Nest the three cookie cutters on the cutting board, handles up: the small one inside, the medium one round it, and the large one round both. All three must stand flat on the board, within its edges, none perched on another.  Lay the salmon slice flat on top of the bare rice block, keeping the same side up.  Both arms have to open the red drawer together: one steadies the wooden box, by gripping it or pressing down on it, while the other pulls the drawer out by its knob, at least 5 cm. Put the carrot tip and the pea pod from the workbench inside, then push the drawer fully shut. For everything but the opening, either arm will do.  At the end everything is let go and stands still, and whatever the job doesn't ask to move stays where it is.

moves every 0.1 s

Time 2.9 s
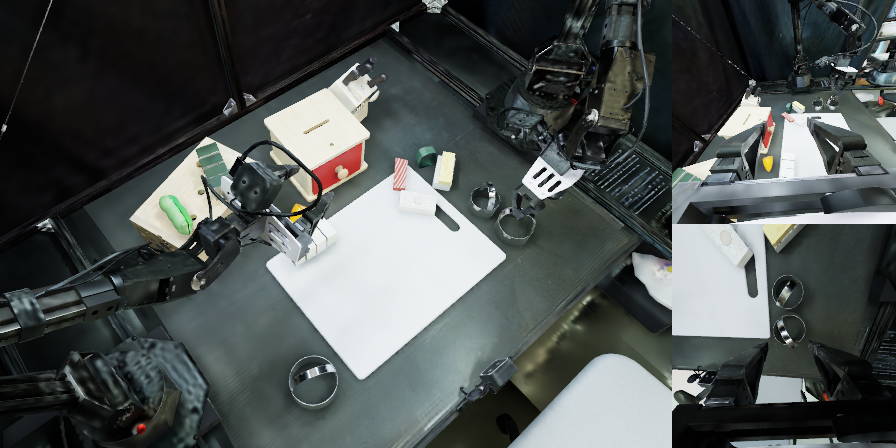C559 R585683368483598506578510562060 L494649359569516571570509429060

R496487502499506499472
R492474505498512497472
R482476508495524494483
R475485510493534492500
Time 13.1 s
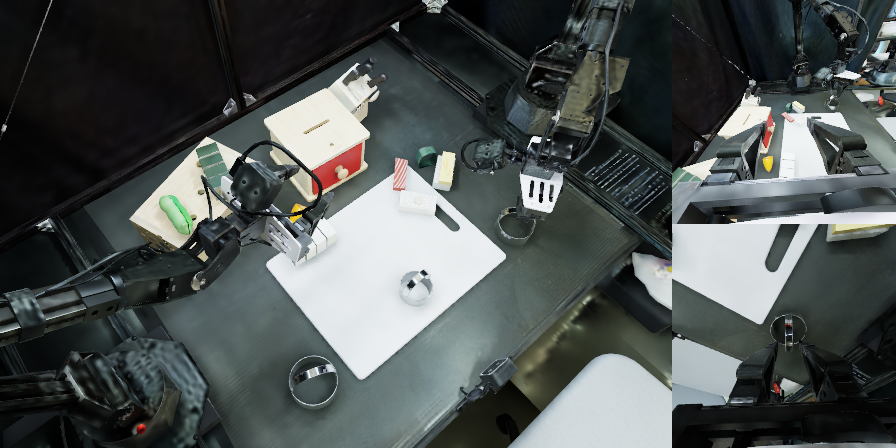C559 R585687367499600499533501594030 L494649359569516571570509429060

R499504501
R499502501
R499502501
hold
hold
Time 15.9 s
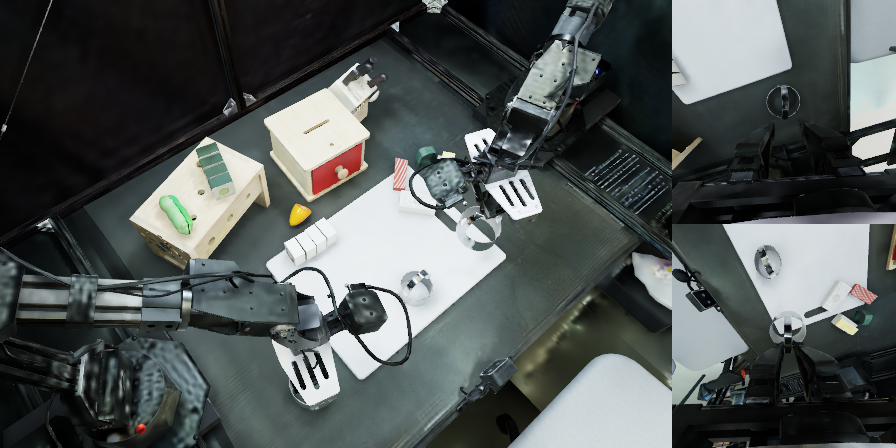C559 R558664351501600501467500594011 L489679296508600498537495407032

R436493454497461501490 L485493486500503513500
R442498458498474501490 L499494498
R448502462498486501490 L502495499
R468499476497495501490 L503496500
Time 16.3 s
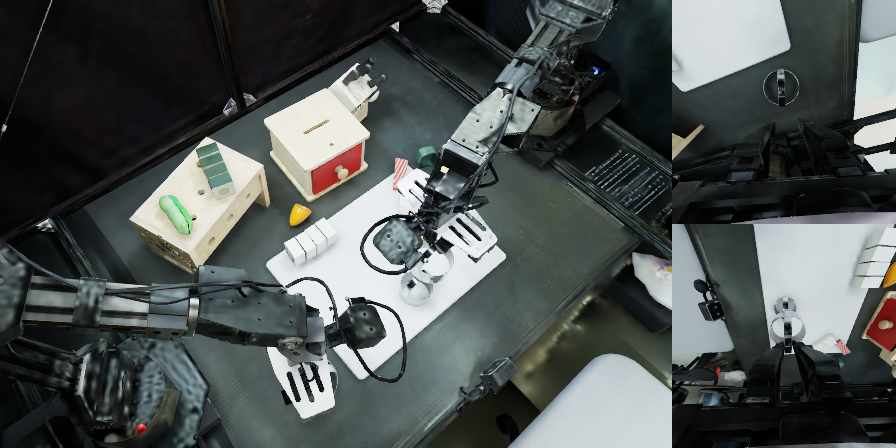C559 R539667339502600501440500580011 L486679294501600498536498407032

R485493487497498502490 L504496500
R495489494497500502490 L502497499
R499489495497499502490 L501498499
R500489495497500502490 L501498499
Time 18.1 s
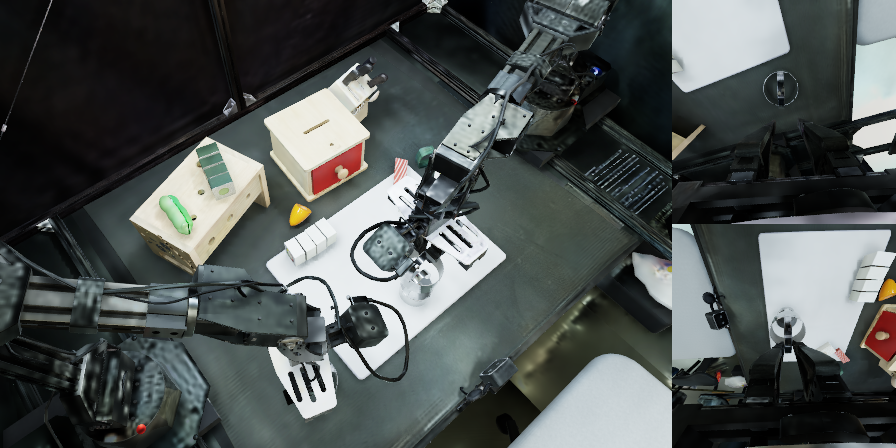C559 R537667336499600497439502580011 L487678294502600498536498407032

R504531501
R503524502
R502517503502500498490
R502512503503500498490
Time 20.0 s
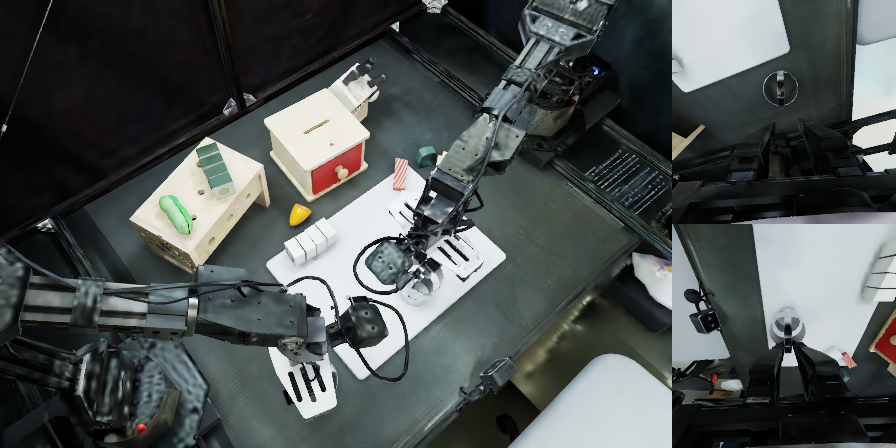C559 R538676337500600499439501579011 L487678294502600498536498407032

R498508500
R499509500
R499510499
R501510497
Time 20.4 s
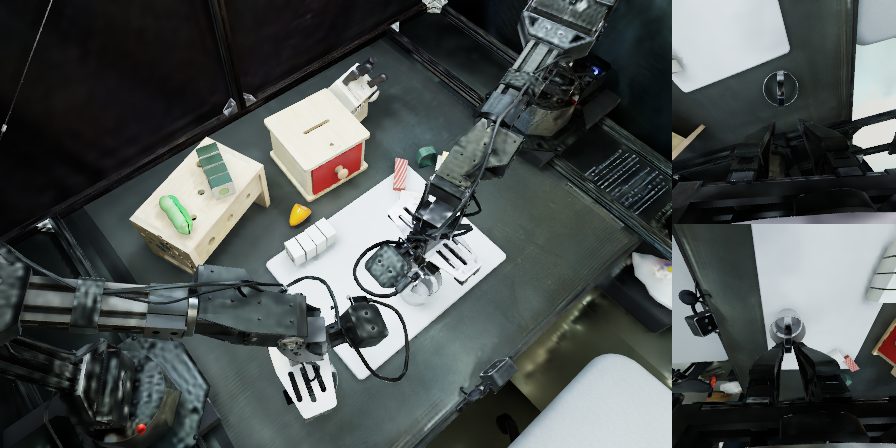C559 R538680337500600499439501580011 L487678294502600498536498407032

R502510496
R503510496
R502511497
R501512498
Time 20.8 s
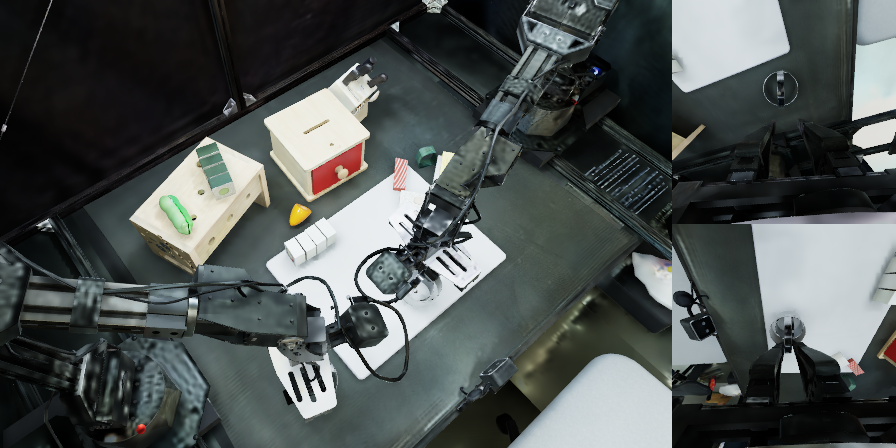C559 R539683336500600499439501580011 L487678294502600498536498407032

R500511498
R499507498
R498503497
R499502498
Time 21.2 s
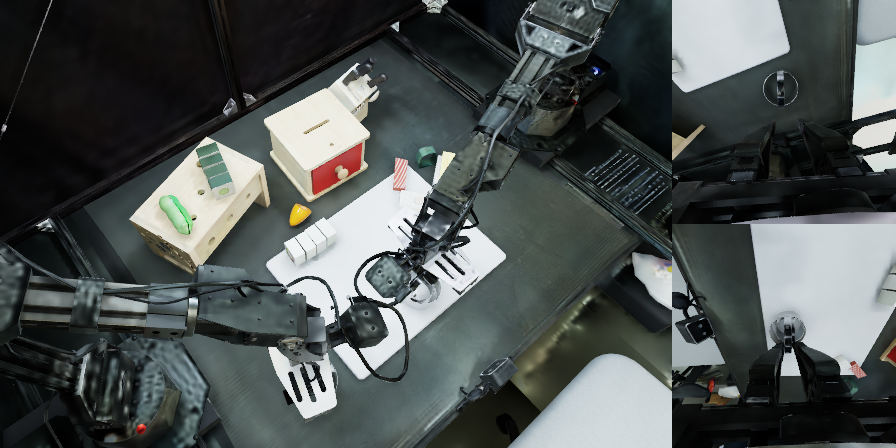C559 R538685336500600499439501580011 L487678294502600498536498407032

R499501497
R499501497
R499502498
R499502498
R499501498
R499501498
R499501498
R500501499499500500524
R500500499499500500524
R500489500500500500519
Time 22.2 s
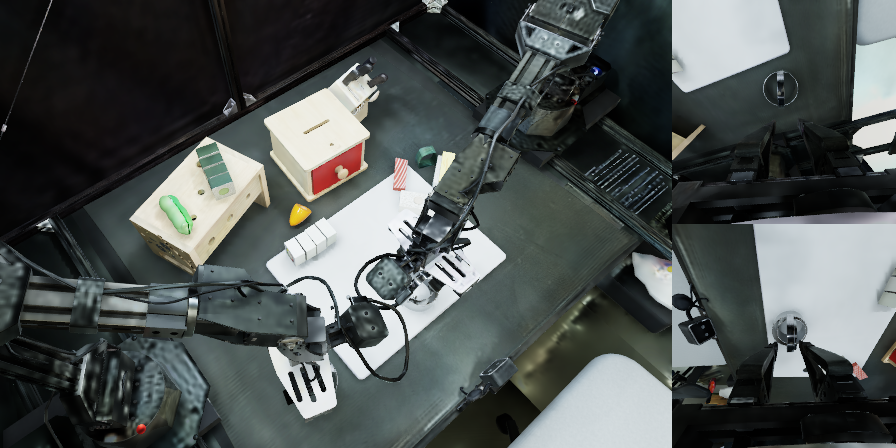C559 R539685335500600498439501579032 L487678294502600498536498407032

R499477501
R496469517501494500500 L508510507500501500500
R494467533501488500500 L518518513500503500500
R491478556502481499500 L516523513
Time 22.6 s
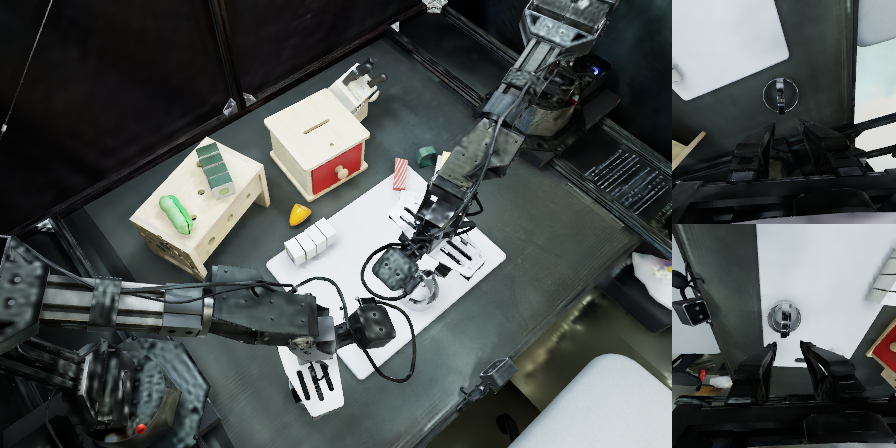C559 R540679342502600502430500571034 L490681295502600498534498406032

R488492574504478498500 L510522510
R488501582505476498500 L504521506
R490504582505475498500 L500523504
R491506581505475498500 L497517503
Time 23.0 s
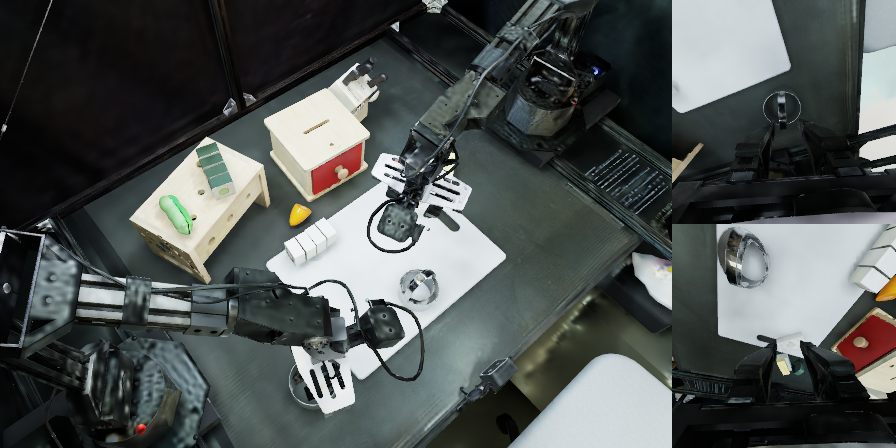C559 R537681369504599510411499545034 L493687296503600498534497406032

R492507581505475498500 L495511503
R492508582506475497500 L494506503
R492508582506475497500 L494505503
R495505554504485498500 L494505503
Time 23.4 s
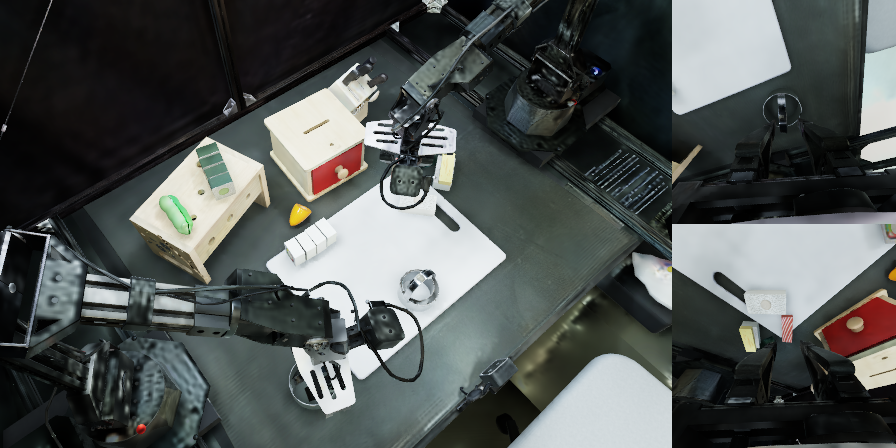C559 R535684397503598518401501515034 L493688297503600498534497406032

R498501526501494500500 L494505502
R502500507 L495504502
R502500503 L498502501
R501499502
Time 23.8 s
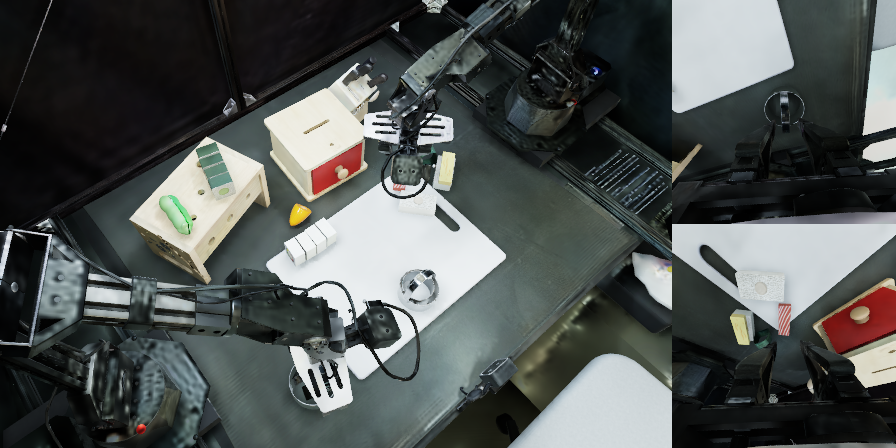C559 R535684400503598519401500512034 L492689297502600498534498406032

R501499502
hold
hold
hold
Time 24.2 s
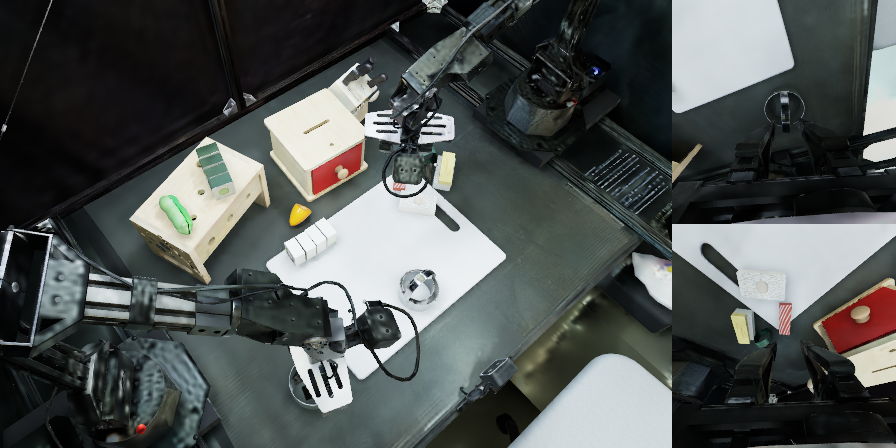C559 R535684401502598519401500511034 L492690297502600498534498406032

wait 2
R503519500512502499500
R507537501524504498500
R507542498520502498500
R503535495510498499500
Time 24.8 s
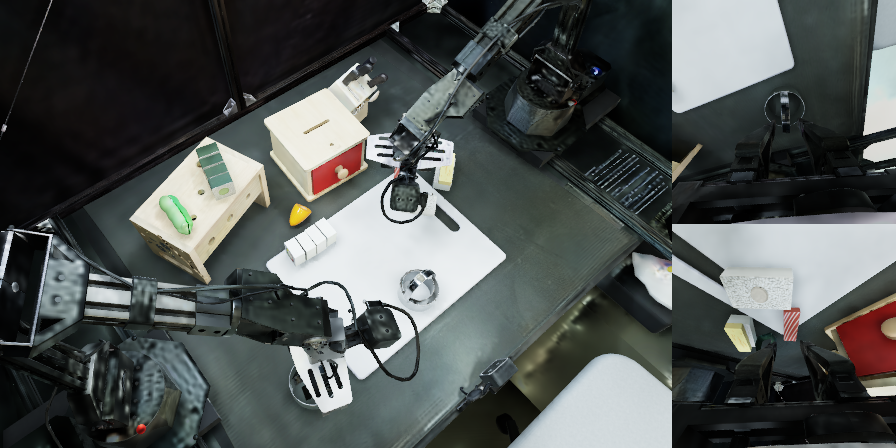C559 R537695401506593537401501515034 L492690297502600498534498406032

R498527496503499500500
R498525498
R498517498
R497509498
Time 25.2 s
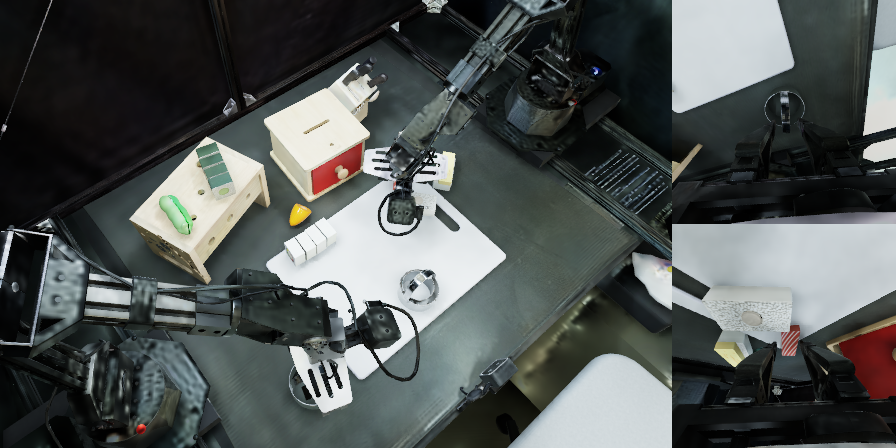C559 R536701401506592538401500515034 L492690297502600498534498406032

R498504498
R498502499
R497501498
R497501498
R497501498
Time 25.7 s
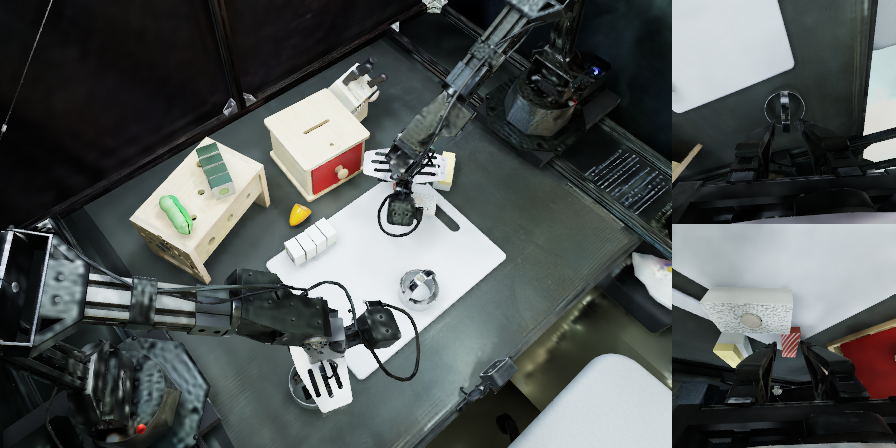C559 R536702401507592538401501515034 L492690297502600498534498406032

R498501498
hold
hold
hold
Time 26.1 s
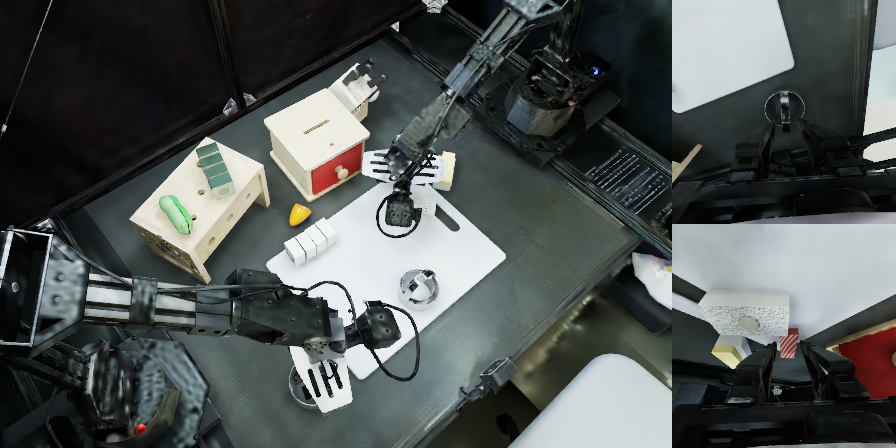C559 R536702400506592538401500515034 L492690297502600498534498406032

hold
hold
R500500500500499500477 L500499500500500500468
R500500500500499500477 L499500500500500500468
R501500499500500500486 L500500499500500500482
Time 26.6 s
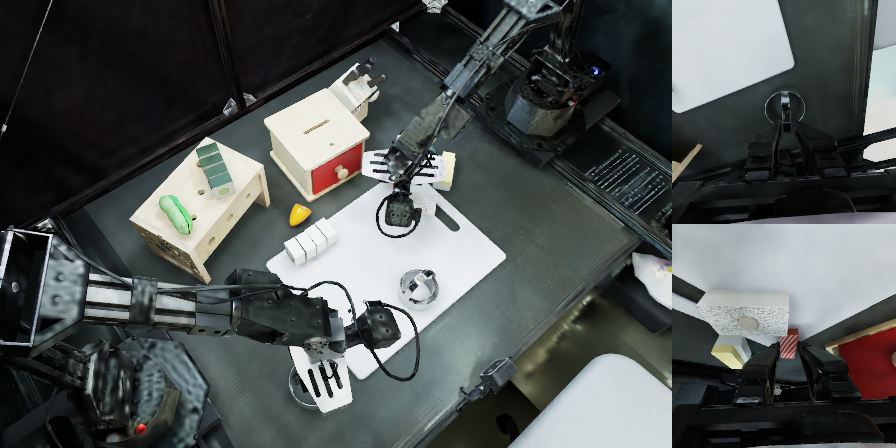C559 R536702400506592539401500515024 L492690297502600498534498406012

R501500499500500500488 L500500499500500500488
R501500500500500500488 L500500499500500500488
R500500500500500500488 L500500500500500500488
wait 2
R500486500 L500483500
R500472500 L500466500
R502468495499489501490 L504442501
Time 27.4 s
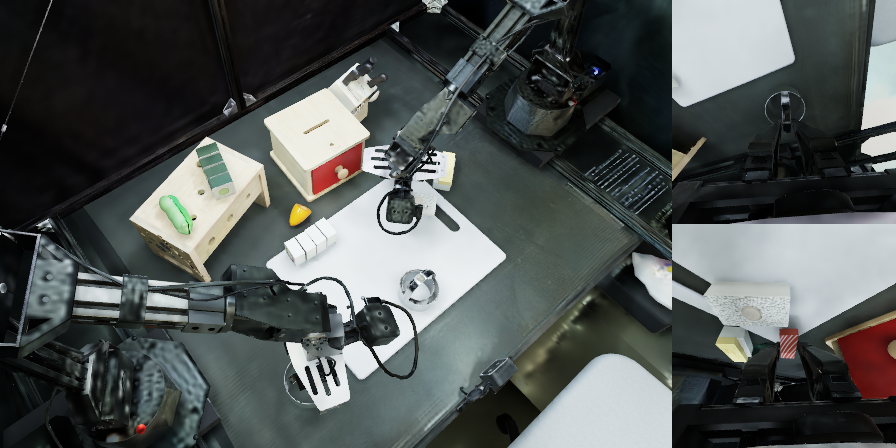C559 R536698401506592540401501514024 L491684297499600498534498406012

R504471490498478501490 L507428502
R509483484499465501490 L520437513500497497490
R513492483500457500490 L531451524500493497490
R514497482500453500490 L546472540500489498490
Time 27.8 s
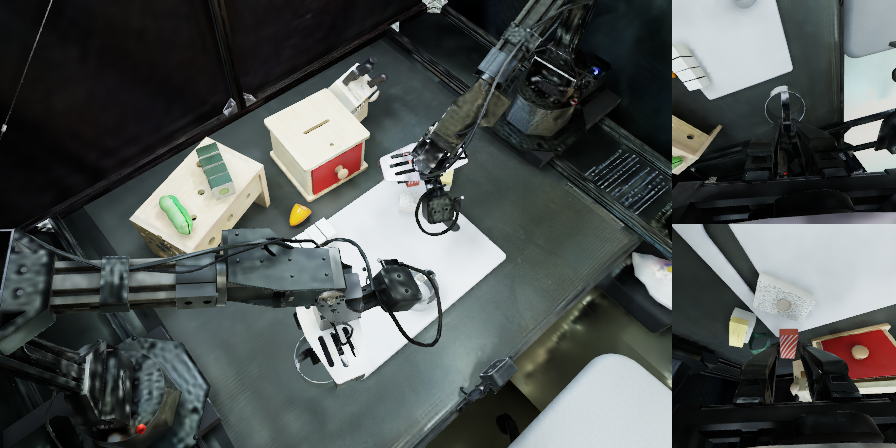C559 R539692396489592537404501472024 L497665302501600498539498408012

R513498482500452501490 L555486549500487499490
R513499482499452501490 L561493553501486499490
R513500482499451500490 L562495554501486498490
R513500483500452500490 L562494555501486498490
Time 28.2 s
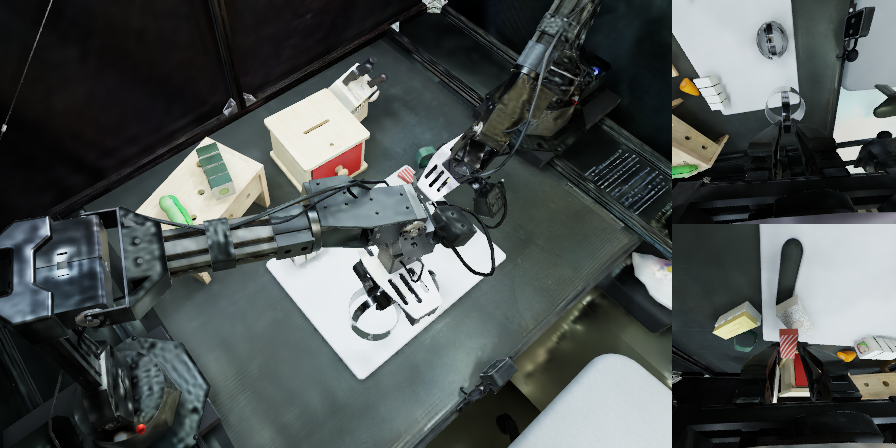C559 R542692389470592524437500422024 L518664319501600498553498415012

R514501483500452500490 L561494555501486498490
R512505487500463500490 L555498550501490498490
R509508491499475500490 L550504544501493498490
R505513497500487500490 L531501528501497498490
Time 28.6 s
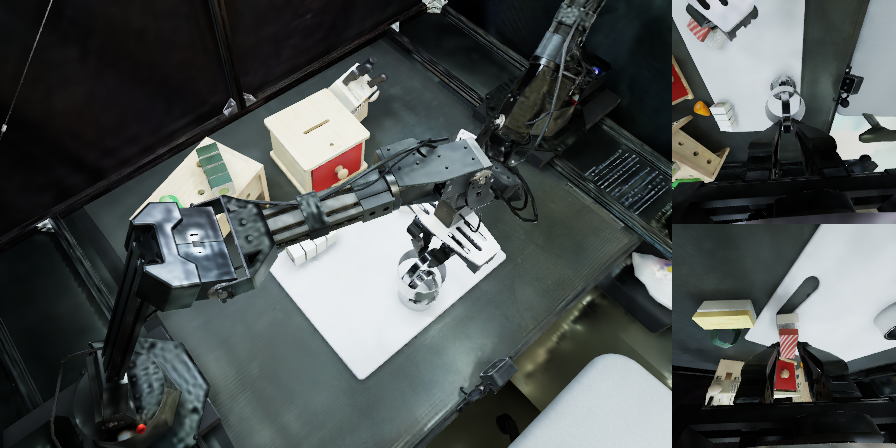C559 R545693384462592509474498403024 L536667335500600498562499421012

R503515500500495500490 L515495514501498498490
R503512502 L506490505501499497490
R503509503 L504489503501500497490
R503506503 L503490503501500497490
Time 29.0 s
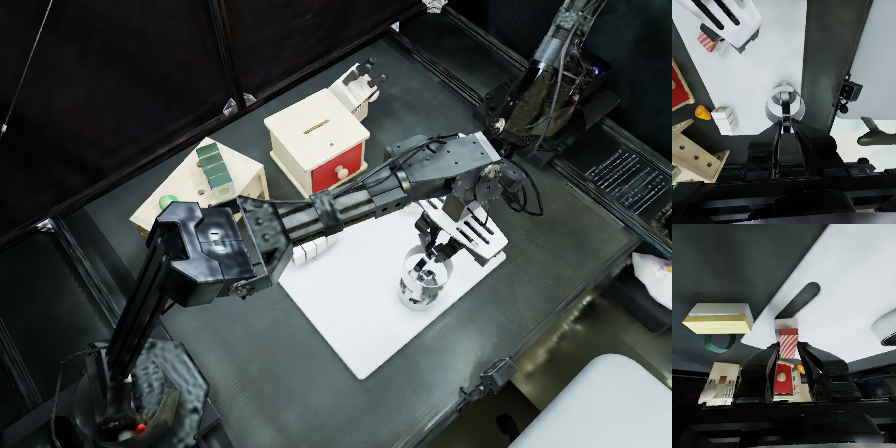C559 R545695384461592507477498403024 L538667337500600498562499422012

R503505503 L502490503501499497490
R503505503 L501492502
R503505503 L501493502
R502504503 L501493501
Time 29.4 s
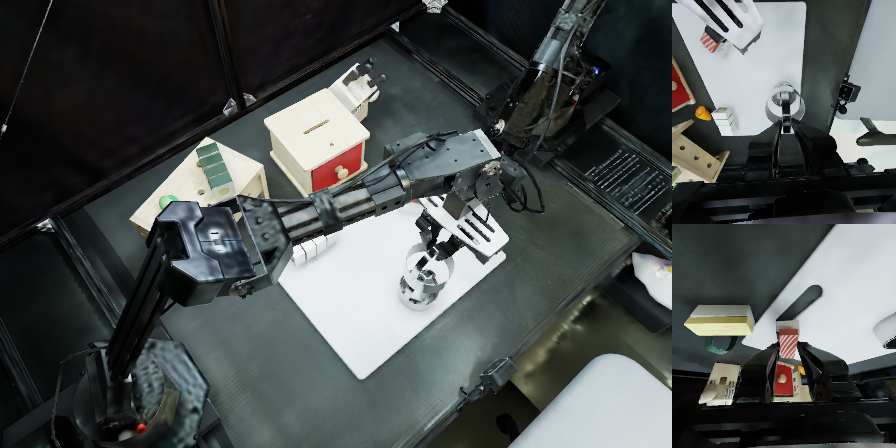C559 R545696384462592508477499403024 L539667337501600498562498422012

R501502502 L501494500
L500495500
L500496500
L500497500
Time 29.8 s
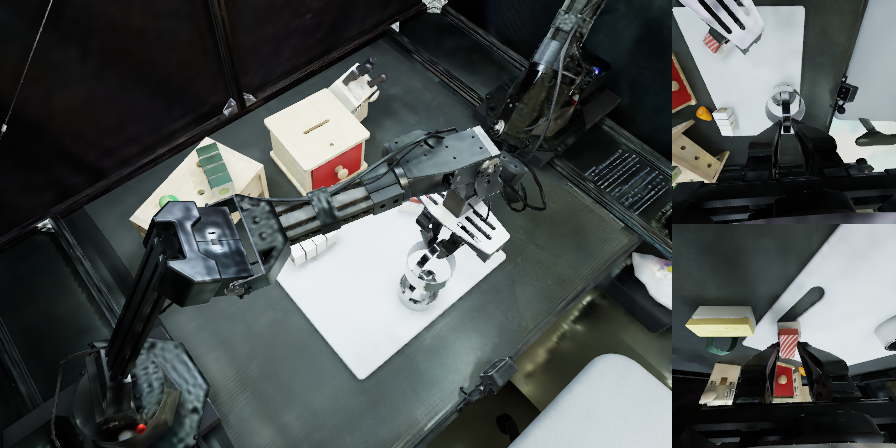C559 R545696385462592508477499403024 L539665337502600499562498422012

hold
hold
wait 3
R500500500500500500519 L497511498
R500500500500500500519 L495523496
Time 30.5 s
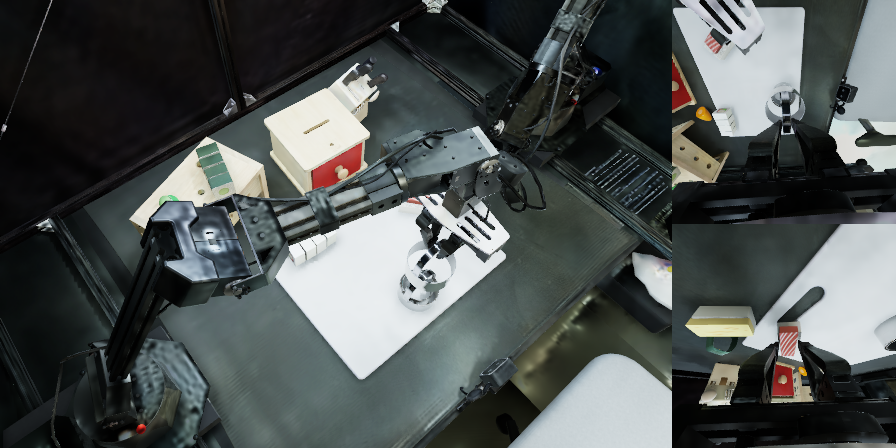C559 R545696385462592508477499403033 L539666337503600499563497422012

R500480500500500500514 L495531496
R500460500 L496534496
R498463498 L497523497
R498479496 L497514497
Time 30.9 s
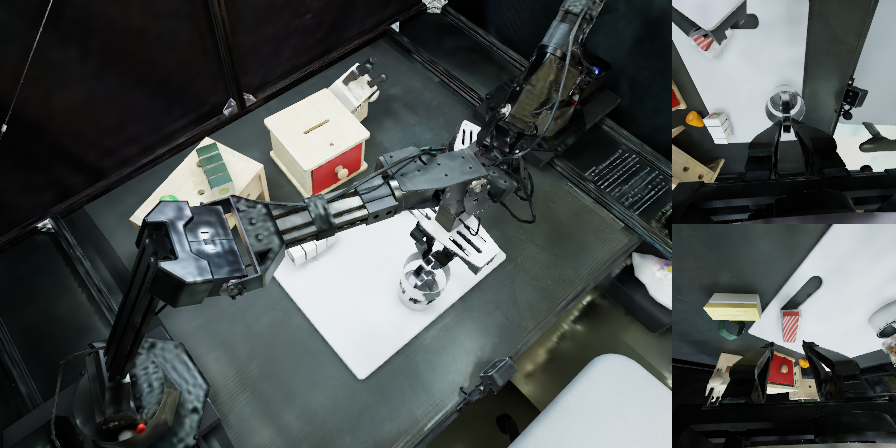C559 R546688386463592509477501403041 L538674337504600499563497422012

R498491496 L498508498
R497493496 L498506498
R497494495 L498505498
R497494495 L498505498
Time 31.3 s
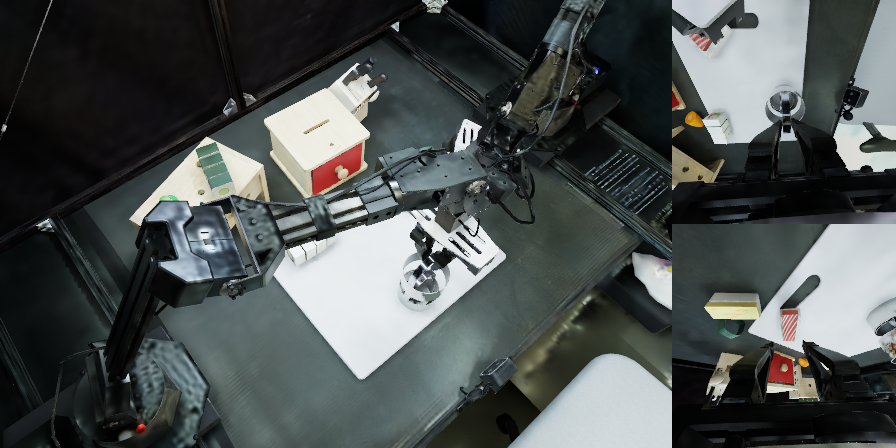C559 R546687385463592509477500403041 L538674337503600499563497422012

R498495496 L498505498
R499497498 L499504498
R499499499 L500503498
L500502498
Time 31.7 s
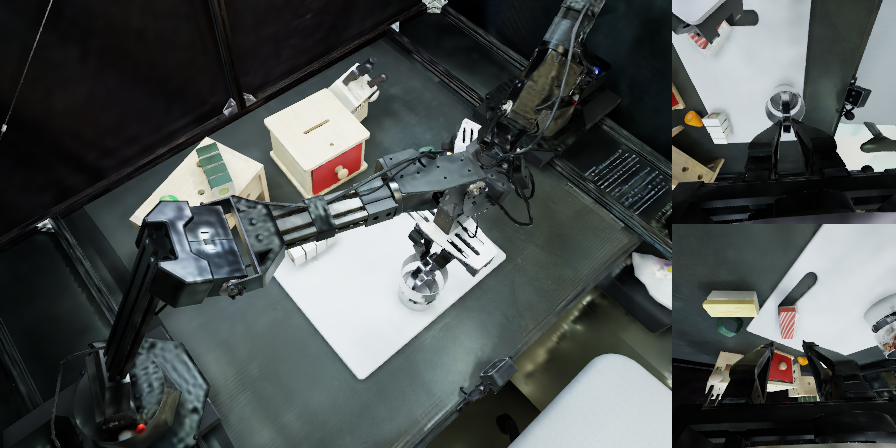C559 R545686385462592508477499403041 L537675337503600499563497422012

L500501499
L500501499
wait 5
R478500507500502497500
R456499514499505494500
R438499522498509493500 L499502499
R433499524498511492500 L497502498
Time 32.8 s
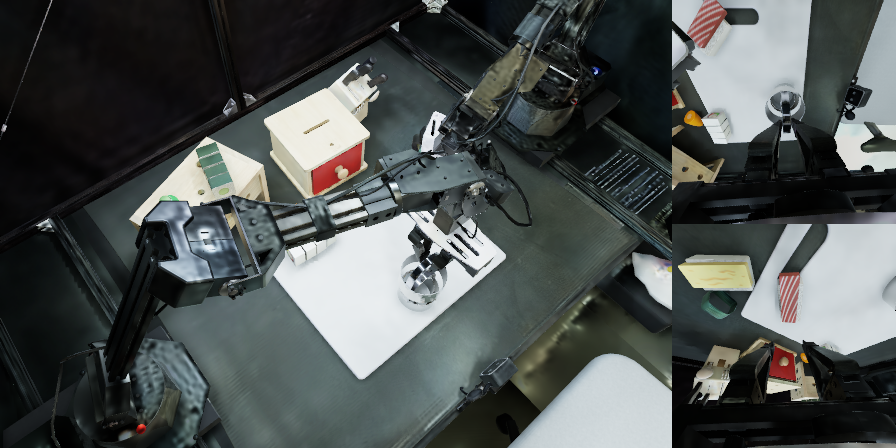C559 R531686389468594508474500403041 L537676336502600499563498422012

R457500515498508495500 L498504498
R481501508499505497500 L499504498
R497501501 L500505499
L500507499
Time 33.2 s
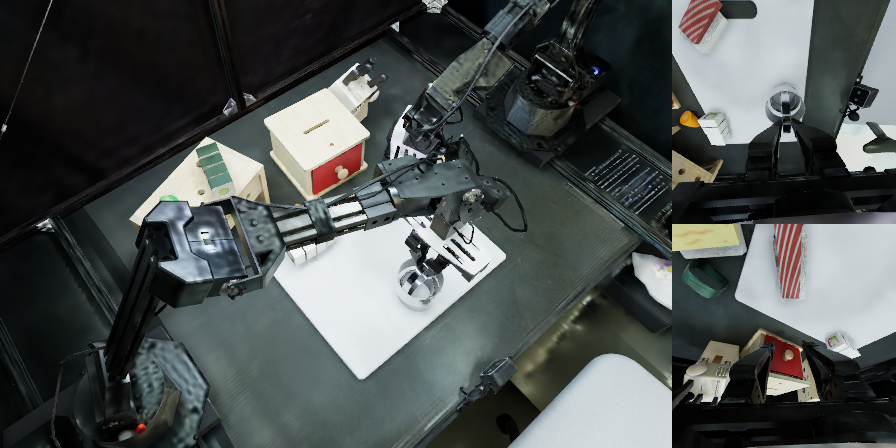C559 R523686392472596508469499405041 L536679336501600498563498422012

L500508500
L500508501
L497508503
L495511505
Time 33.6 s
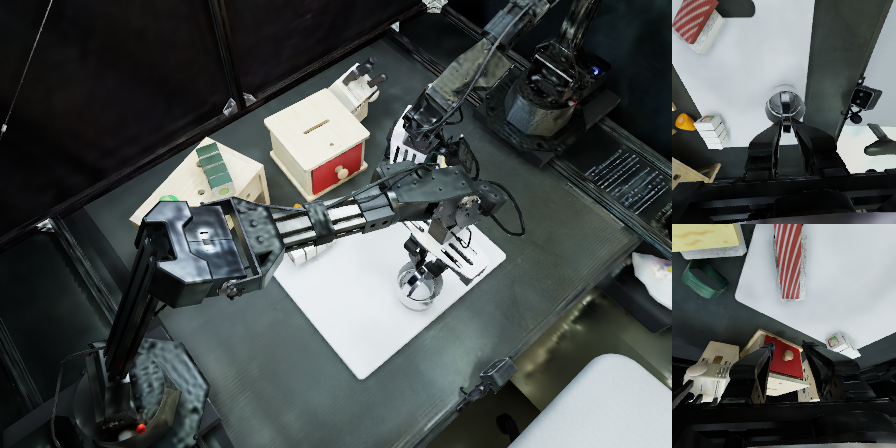C559 R523686392472596509469499405041 L536681336502600499563497422012

L495511506
L496511507
L497513506
L497514506
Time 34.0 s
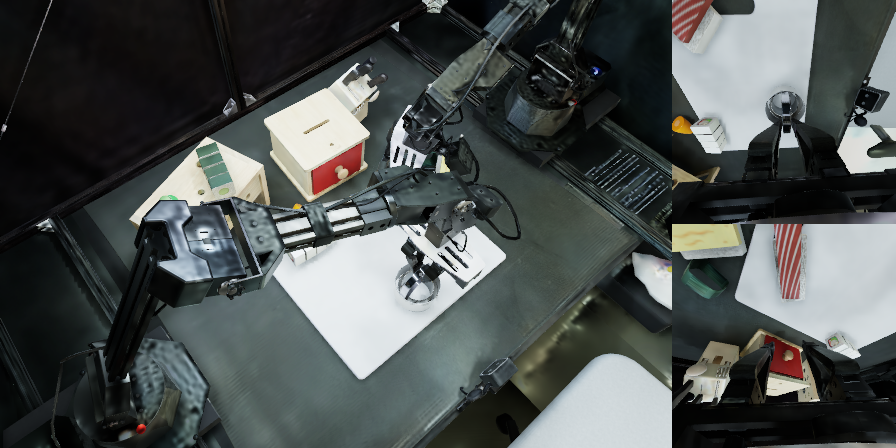C559 R523686392472596509469500405041 L536684336503600499563497422012

L499511506
L500507506
L499504506
L500503506
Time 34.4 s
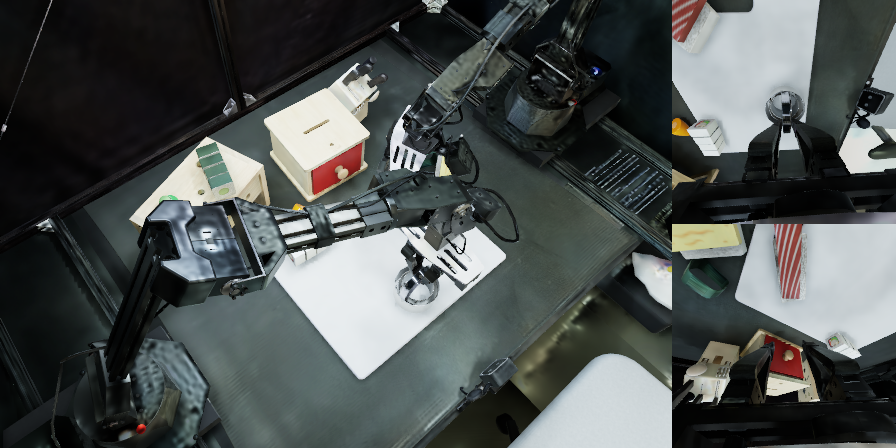C559 R523686392472596509469500405041 L536686336503600499563497422012

L500503506
L499503506
L499503506
L499503505
L499502505
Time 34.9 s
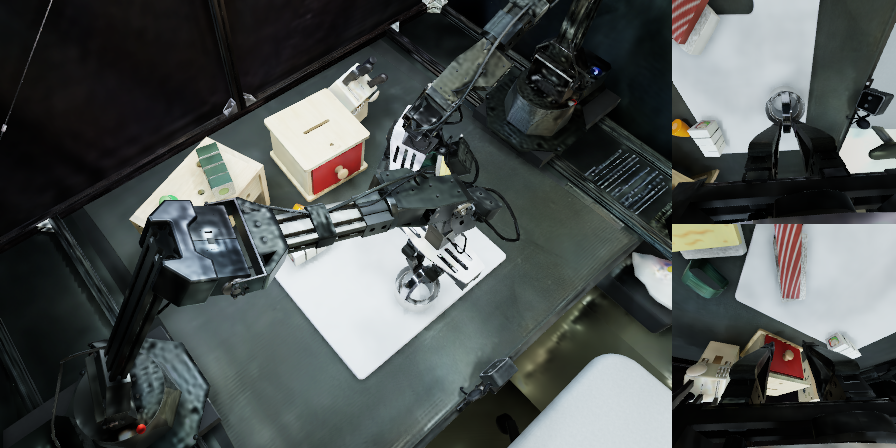C559 R523686392472596509469500405041 L536686336503600499563497422012

L498503504
L498503504
L498502504500500501518
L498502504500500501518
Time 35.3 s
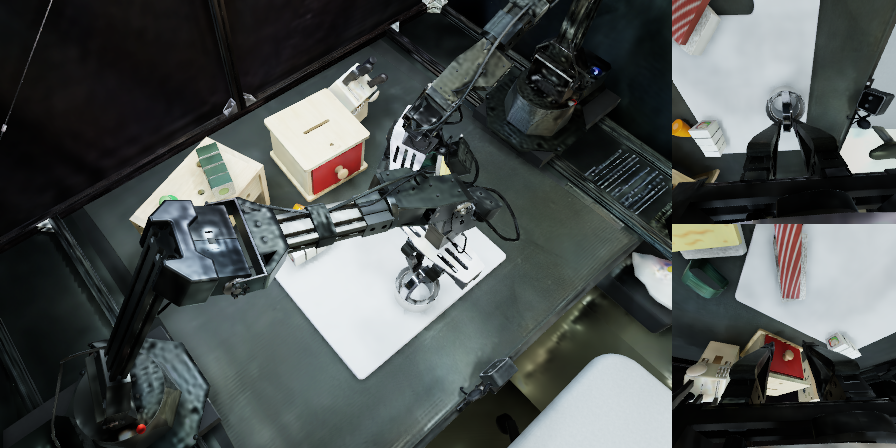C559 R523686392472596509469500405041 L536686337502600499563498422021

L498494504500500500515
L500487500
L490469500
L481454502
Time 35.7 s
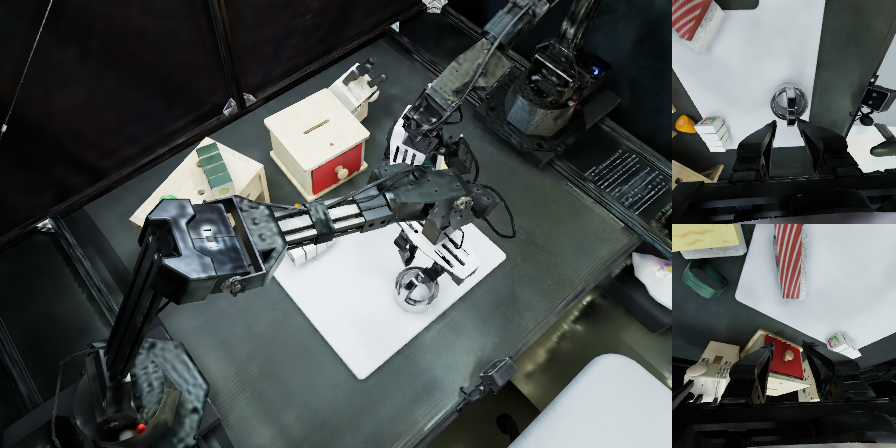C559 R523686392472596509469500405041 L534683338500600498562498422029

L460452507
L441461510
L430471511
L429474511
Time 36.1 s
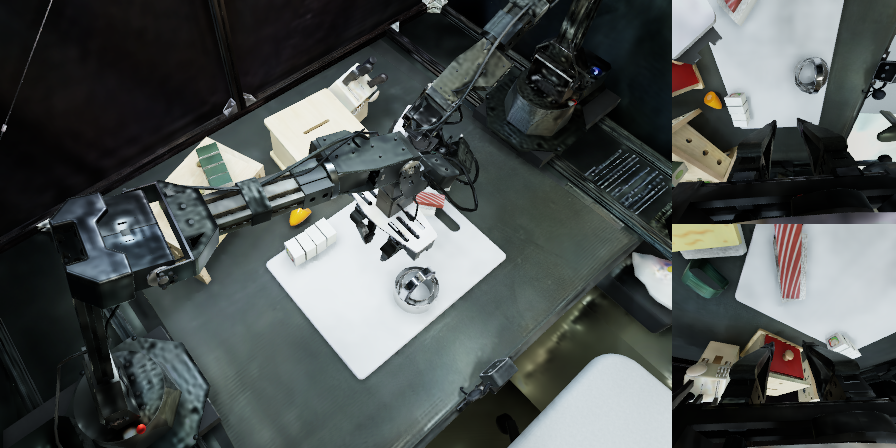C559 R523686392472596509469500405041 L514671342501600498562498422029

L435478516
L441483520
L451488532500491499500
L458492539500482500500
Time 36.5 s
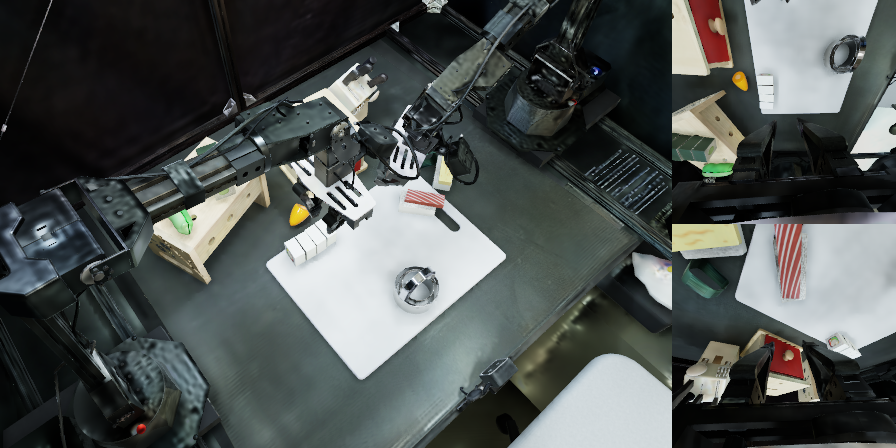C559 R523686392472596509469500405041 L495666352502600499566498425029

L469496551500476500500
L479498561501473499500
L486502568500472499500
L488504571500472500500
